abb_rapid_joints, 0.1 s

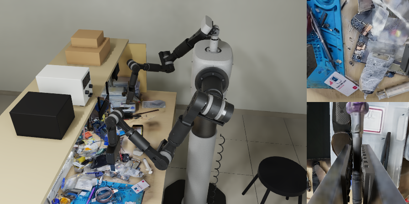R joints -50 73 50 -90 32 97 26, 554 -205 77, 25 7 -97, 24 -97 -1, 8. L joints -111 -90 103 -109 -4 131 -15, 482 439 118, -1 2 -100, 0 -100 -2, 80. Camera 111 1552 1314, 12 -82 -56, -99 -14 0
T_ROB_R: MoveAbsJ [-50.2,73.2,49.6,-90.4,32.0,97.0,26.4], vmax, fine, tool0;
T_ROB_R: g_MoveTo 8.2;
T_ROB_L: MoveAbsJ [-111.4,-90.2,102.6,-109.0,-4.4,130.5,-14.5], vmax, fine, tool0;
T_ROB_L: g_MoveTo 80.0;

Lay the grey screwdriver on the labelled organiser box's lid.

T_ROB_R: MoveAbsJ [-51.0,72.8,49.7,-88.5,31.0,95.4,26.9], vmax, fine, tool0;
T_ROB_R: g_MoveTo 0.0;
